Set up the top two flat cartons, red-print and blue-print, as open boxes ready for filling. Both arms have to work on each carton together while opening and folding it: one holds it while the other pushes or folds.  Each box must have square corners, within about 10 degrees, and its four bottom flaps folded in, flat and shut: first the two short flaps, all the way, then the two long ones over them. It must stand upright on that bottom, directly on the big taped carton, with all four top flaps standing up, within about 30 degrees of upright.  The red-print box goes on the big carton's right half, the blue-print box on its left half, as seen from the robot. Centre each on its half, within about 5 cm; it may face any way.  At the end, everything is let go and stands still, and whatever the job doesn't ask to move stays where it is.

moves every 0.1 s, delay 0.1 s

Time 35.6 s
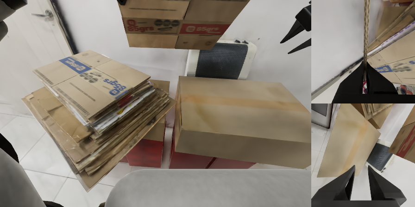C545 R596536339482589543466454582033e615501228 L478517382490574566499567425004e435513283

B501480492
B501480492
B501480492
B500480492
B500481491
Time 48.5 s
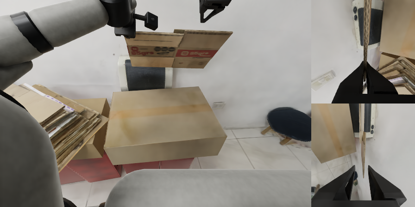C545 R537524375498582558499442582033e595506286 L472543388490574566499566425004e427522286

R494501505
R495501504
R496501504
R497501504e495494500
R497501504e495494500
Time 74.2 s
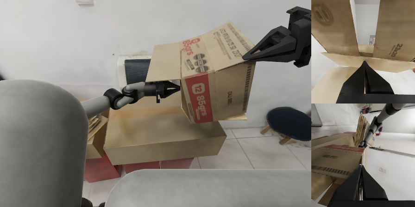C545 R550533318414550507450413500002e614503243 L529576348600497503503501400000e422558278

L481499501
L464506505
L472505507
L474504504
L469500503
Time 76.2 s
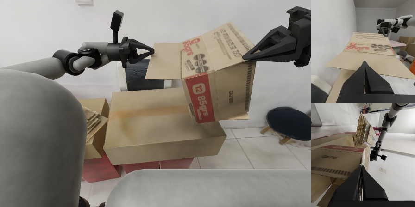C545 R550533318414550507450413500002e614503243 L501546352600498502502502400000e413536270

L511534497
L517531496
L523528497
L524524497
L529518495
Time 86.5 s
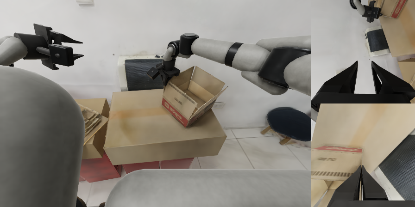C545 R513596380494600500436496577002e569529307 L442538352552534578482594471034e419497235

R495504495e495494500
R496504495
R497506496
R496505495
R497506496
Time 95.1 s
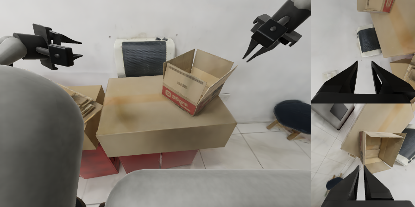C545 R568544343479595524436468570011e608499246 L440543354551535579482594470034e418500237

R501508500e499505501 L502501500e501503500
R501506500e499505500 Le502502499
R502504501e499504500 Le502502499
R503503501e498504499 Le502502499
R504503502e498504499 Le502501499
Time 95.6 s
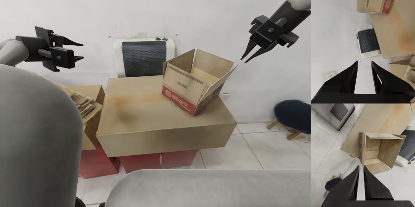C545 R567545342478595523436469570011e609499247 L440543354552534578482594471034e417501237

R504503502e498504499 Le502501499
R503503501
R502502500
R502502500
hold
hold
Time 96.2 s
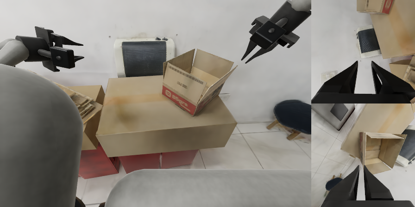C545 R568546342479595522436469570011e607499247 L440543354552534578482594471034e416501237

hold
B500505502
B500510505
B500515507
B500518507
B500520507
B500520508
B500520508
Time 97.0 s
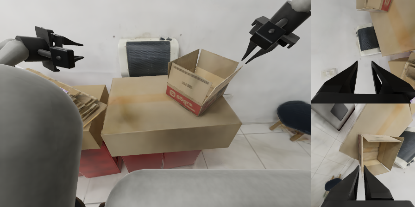C545 R568547342479595522435469570011e609501247 L440544353551534579482594471034e418502236

B500519508
B500519508
B500519507
B499519507
B499520507
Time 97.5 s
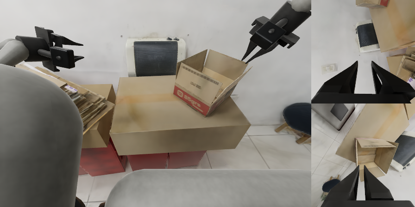C545 R565545342479595522435469570011e606498247 L437542353551534579482594471034e415500236

B499520508
B499520508
B499520508
B499519508
B499519507
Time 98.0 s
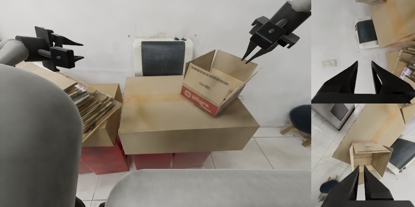C544 R567546339479595522435469570011e608500244 L439543350551534579482594471034e417501233

B499519507
B499519508
B499520508
B499520508
B499520508
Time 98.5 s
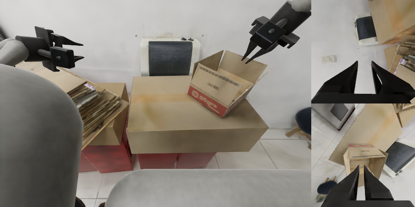C544 R570543341479595522435469570011e612497246 L442540352551534579482594471034e421498235

B499519507
B499519507
B498519507
B498519508
B498520508
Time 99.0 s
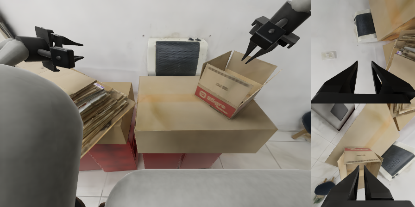C545 R567544342478595522434469569011e610497247 L439541351550534580482594470034e419498234

B499520508
B499520508
B499520507
B499519507
B499519507
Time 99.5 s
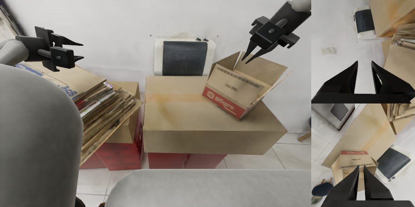C545 R564546345478595522435469569011e605499250 L436543356551534579482594471034e414500238

B499519508
B499519508
B499520508
B499520508
B499520507
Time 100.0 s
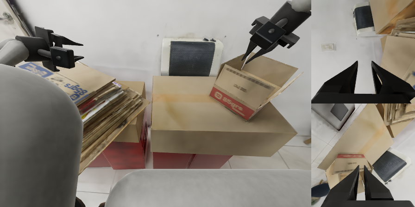C546 R568550342479595522435469570011e609504247 L440547353551534579482594471034e418505236

B499520507
B499519508
B499519508
B499519508
B499520508
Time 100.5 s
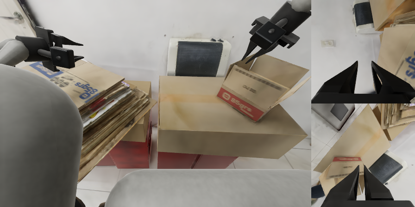C545 R567543342478595522435469570011e609497247 L439540353551534579482594471034e418498236

B498520507
B498520507
B498520507
B499519508
B499519508
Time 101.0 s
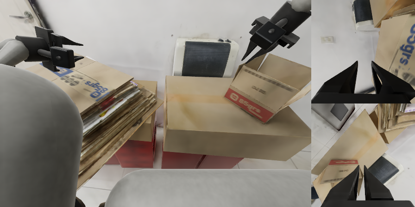C545 R565545341479595522436469570011e605498245 L437542353552534578482594471034e414499236

B499519508
B499520508
B499520507
B499520507
B499520508
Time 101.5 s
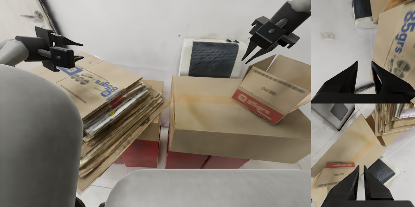C545 R567546343478595522435469569011e609500248 L439543353551534579482594471034e418501236

B499519508
B499519508
B499519508
B499520507
B499520507
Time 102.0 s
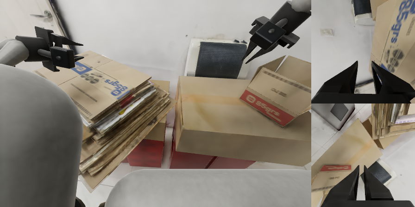C545 R567545341478595522435469570011e608499246 L439542352551534579482594471034e417500235

B499520508
B499520508
B499519508
B499519508
B499519507
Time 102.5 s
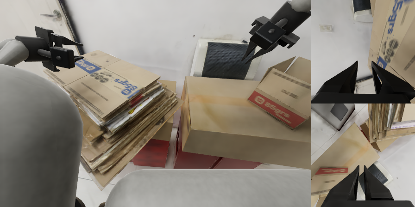C545 R568546343478595522435469569011e610500248 L440543353551534579482594471034e419501236

B499520507
B499520507
B499520507
B499520508
B499519508
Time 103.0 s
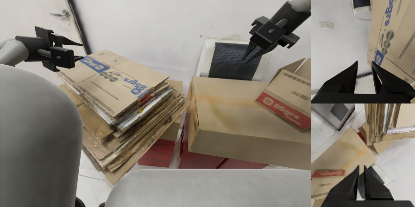C545 R565546340479595522436469570011e605500244 L437543351551534579482594471034e414501234

B499519508
B499519508
B499520507
B499520507
B499520508
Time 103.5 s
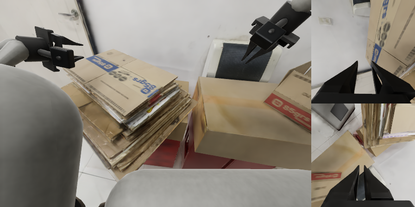C545 R567548337478595522435469569011e609502242 L439545348551534579482594471034e418503230

B499520508
B499520508
B499520508
B499519507
B499519507
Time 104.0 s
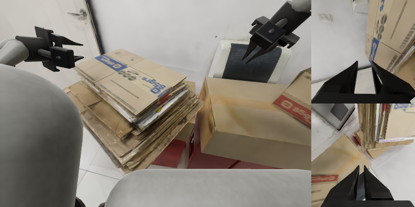C545 R567545341478595522435469569011e609499246 L439542351551534579482594471034e418500234

B499519508
B499520508
B499520508
B499520508
B499520507
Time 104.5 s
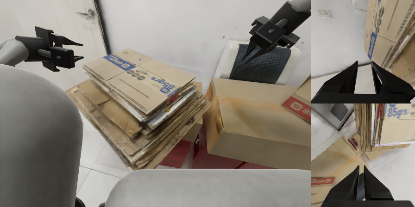C544 R567544342479595522436469570011e608498247 L439541354551534579482594471034e417499237

B499520507
B499519507
B499519508
B499519508
B499520508
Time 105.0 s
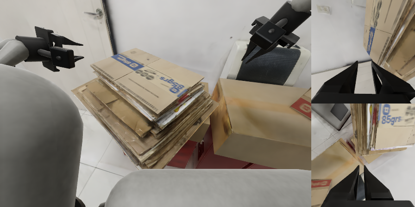C545 R567547341479595522436469570011e608501245 L439544352551534579482594471034e417502235

B499520508
B499520507
B499520507
B499519507
B499519508
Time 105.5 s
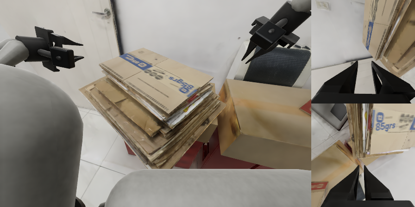C544 R566548342479595522436469570011e606502246 L438545353552534578482594471034e415503236

B499519508
B499520508
B499520508
B499520508
B499520508
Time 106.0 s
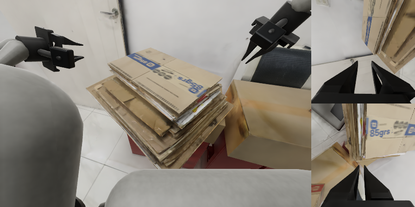C545 R566543341478595522435469569011e608497246 L438540351550534579482594471034e417498234

B499520507
B499520507
B499520508
B499520508
B499519508
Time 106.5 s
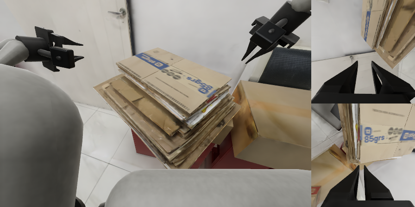C545 R569545344479595523437469571011e608499248 L441542357552534578481594471034e417500240

B499519507
B499519507
B500514505
B500510503
B500505502
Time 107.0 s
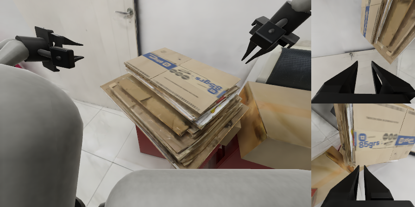C544 R571542344479595522436469570011e612496249 L443539356552534579482594471034e421497239

hold
hold
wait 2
R497505498 L503508513501502499500
R495509496 L506514526503504498500
R495512494500501499500 L509520533504505497500
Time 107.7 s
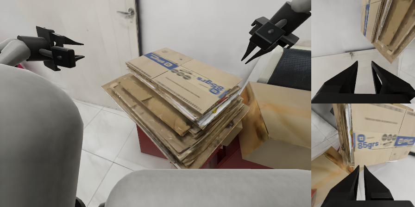C545 R573544339478595522436469570011e614496244 L445540355553532579482595474035e422500237

R496508495 L509517522502504497500
R496507495 L507515522502504497500
R496507495 L506515527503504498500
R494510494501501499500 L508517533504505497500
R496507496 L511518520501505497500
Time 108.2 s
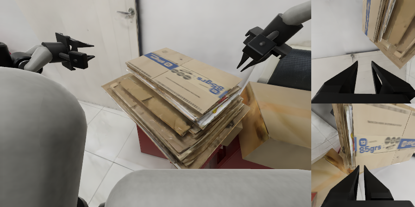C545 R571549337479595522437470572011e615496242 L448548369559526576484597480035e417513252

R496506496 L509517521501504497500
R496507495 L509516526503505498500
R494510493500501500500 L509518533503505497500
R495506496 L511520520500505497500
R496506496 L510520520501505497500
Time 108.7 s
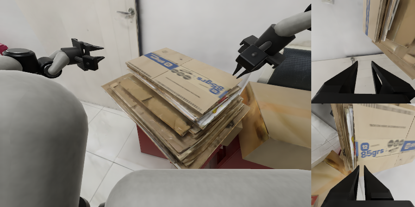C545 R569553334480595522438470573011e615497241 L451555381565520573488598485034e418528266

R496508495 L509517525503505497500
R494510494 L509518528504504496500
R496506496501501499500 L514519519502504497500
R497505497 L512517512502503496500
R496505496 L510512509504502495500e510530511
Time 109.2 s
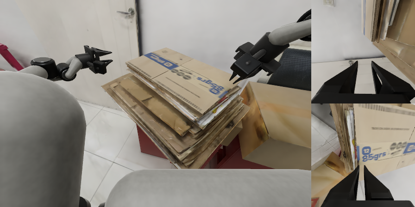C545 R567557332481595523439470573011e615497240 L455562392570512570491599492035e424544278

R497504497 L507511507504501495500e509530508
R497504497 L509517504502501496500
R498502498 L508517502501501497500
R498502498 L504508503502500497500
R499502499 L502504503502500498500
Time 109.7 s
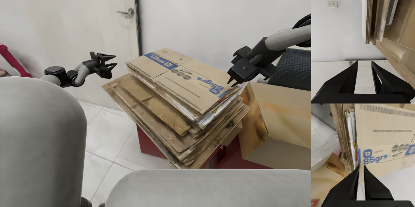C545 R566559331481595523439470573011e615497239 L457568394571506570496600496034e427553281

R499502499 L503503503502501498500e508519504
R498502498500501500500 L503504502e509521503
R498502498 L505509501500501498500
R498501498 L508513500500502499500
L504507501
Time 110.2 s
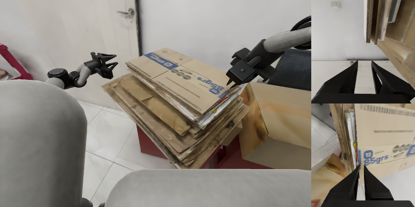C545 R565559331481595523439470574011e615497239 L458569396572502570499600499035e430558283

hold
Le500505498
Le500506498
hold
L503504498
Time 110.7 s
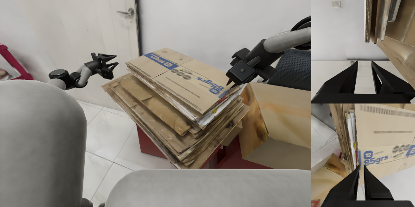C545 R565559331481595523439470574011e615497239 L458568396571500570500600500035e431559284

L502501499
hold
hold
hold
R501515500494500495500
R502528500488500490500
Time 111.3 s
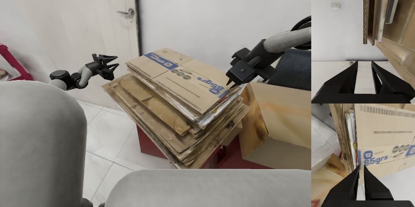C545 R566560331482596523440471574011e615497240 L458569396572501570499600499035e432560284

R500527498490499492500
R500518499495499497500 L500501500e502510498
R502509500 Le503511498
R502508500 L503504499
R500507504 L503504499
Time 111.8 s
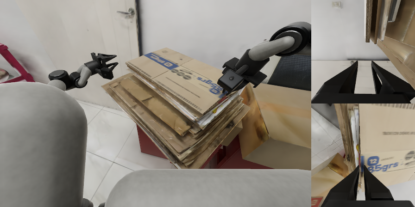C545 R565568330489598514437482576011e614498248 L458568395572500569500600500035e432562284

R496505508
R491503514
R487503517
R486504516
R488503513 Le503509499
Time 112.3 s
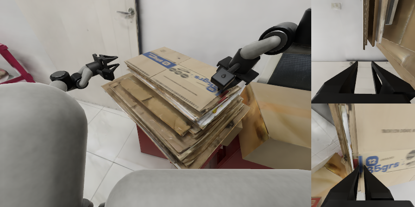C545 R561568337490598515437482576012e614499253 L458569395572501570499600499035e432563283

R490503510 Le503509499
R494503506 L502502499
R495503504 L502503499
R495503505 L501502499
R495503505
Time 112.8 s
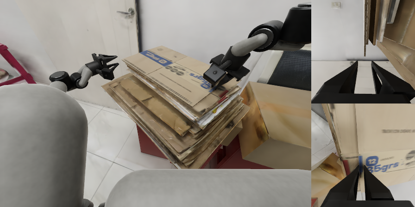C545 R558568340489598515437482576012e613500258 L459568396572500570500600500035e433564283

R495503504
R496503504
R496503504
R496503504
R497503502
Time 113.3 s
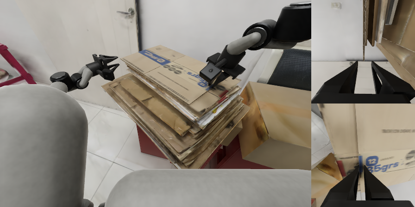C545 R556568342489598515437482575012e612500261 L459569395572501570499600500035e433564283

R498503500
R499503499
R500503499
R500503500
R500503499
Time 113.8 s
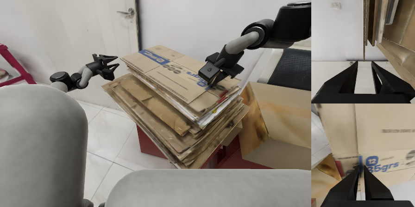C545 R556568343489598514437482576012e612500261 L459569395572501570499600500035e433565283

R500502499
R500502500
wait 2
R502490498 L508501507500498500500
R504478495 L517501514
R509468489 L519501515
R515462488503500500500 L516502513
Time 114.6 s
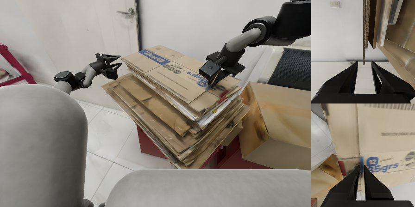C545 R557563341489599512437484576012e612499259 L464570398571501570499600500035e435565285

R516467486 L509499512
R519471489504502501500 L509500512500498499488
R524471492505504502500 L511501512500499499488
R526471494506505502500 L511502511499499500493
R528473497507506502523 L506500507500499499479
